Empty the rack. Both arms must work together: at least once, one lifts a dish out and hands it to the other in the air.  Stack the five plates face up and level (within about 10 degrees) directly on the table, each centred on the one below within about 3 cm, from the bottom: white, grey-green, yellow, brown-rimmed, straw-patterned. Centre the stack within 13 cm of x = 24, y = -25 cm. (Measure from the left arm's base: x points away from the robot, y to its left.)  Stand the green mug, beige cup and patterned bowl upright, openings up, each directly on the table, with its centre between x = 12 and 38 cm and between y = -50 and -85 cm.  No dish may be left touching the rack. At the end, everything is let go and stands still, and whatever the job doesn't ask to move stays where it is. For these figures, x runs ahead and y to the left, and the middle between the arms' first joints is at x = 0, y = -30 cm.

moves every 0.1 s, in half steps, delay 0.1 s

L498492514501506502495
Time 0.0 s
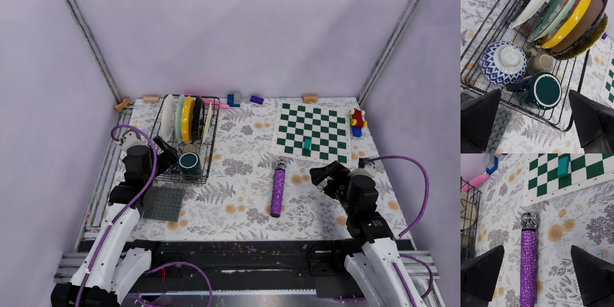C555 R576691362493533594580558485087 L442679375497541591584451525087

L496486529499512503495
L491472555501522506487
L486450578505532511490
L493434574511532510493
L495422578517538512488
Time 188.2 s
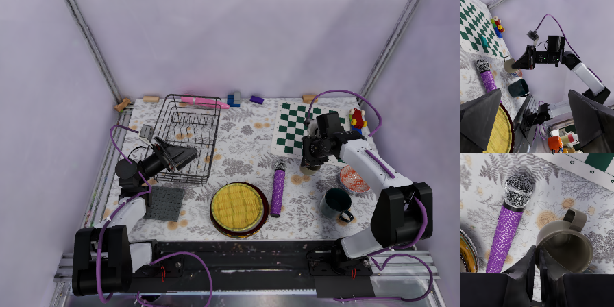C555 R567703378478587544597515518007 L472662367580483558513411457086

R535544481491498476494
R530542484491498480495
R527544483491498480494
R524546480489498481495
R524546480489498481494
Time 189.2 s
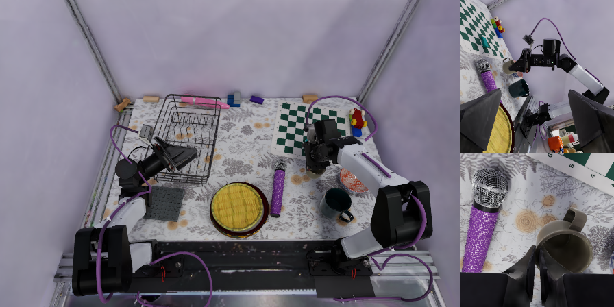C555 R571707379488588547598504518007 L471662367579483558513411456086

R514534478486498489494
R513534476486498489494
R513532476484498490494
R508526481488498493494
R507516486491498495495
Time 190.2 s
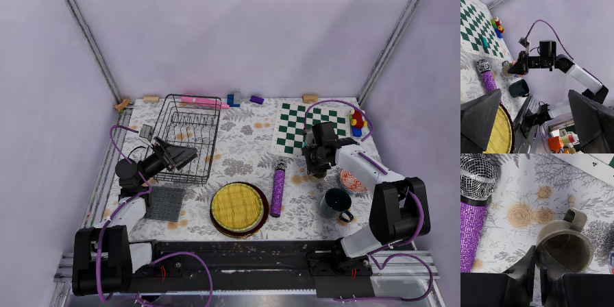C555 R573711376492591541598500519007 L471662367579483558513411456086

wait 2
R498510501
R498522501499502503494
R496532502
R495534509
R496528515504504505495
R495522518506502504495
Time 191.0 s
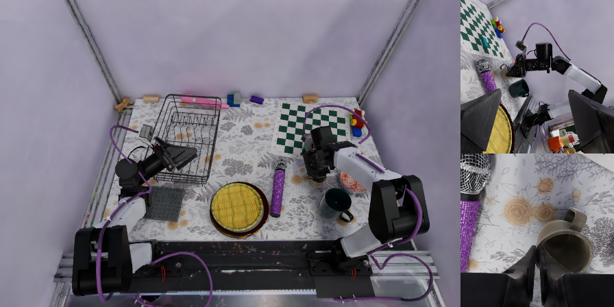C555 R574717373493592537598500519007 L471662367579483558513411456086

R494510520507502506495
R493504519506502504494
R495500518506502504523
R494498516506502504522
R495500513504502505520
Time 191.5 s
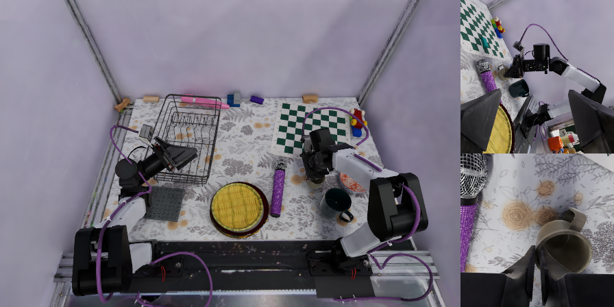C555 R573719374492592539598500519027 L471662367579483558513411456086

R496500511
R496500506
R497502504
hold
hold
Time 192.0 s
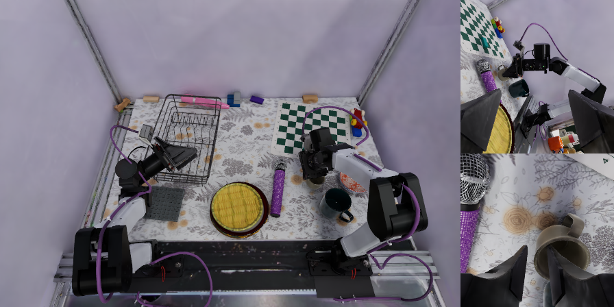C555 R573718376492591541598500519028 L471662367579483558513411456086

hold
R500482500
R500464500
R501434497
R500404500
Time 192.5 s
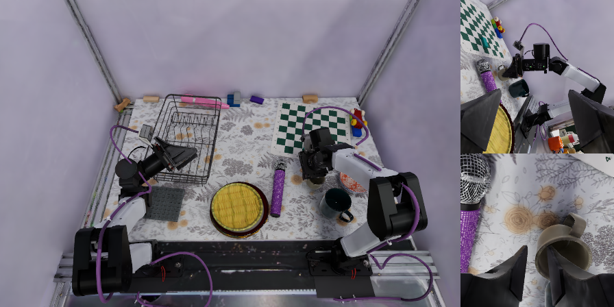C555 R573717375492592539598501518028 L471662367579483558513411456086

R499384494504500500525
R501376479502500499525
R503380465499500498540
R505386460496500497523
R505404458495500498528
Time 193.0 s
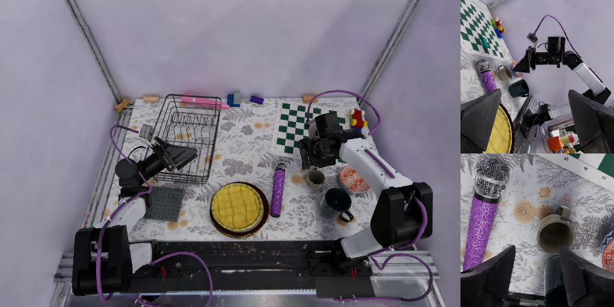C555 R572698376491590542598501518073 L471662367579483558513411456086

R505418458495500498514
R503444465495500498510
R502462472
R501474479
R499476485
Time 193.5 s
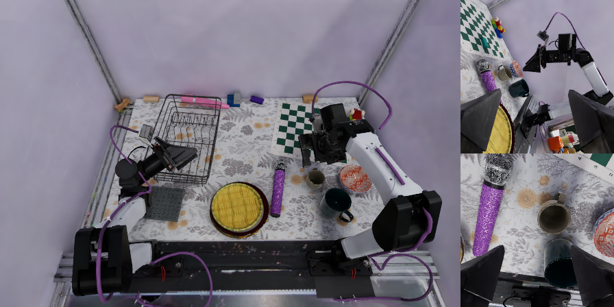C555 R573691372492592539599502517086 L471662367579483558513411456086

R499474489
R498474492
R497476495506498499500
R498482496
R501492497
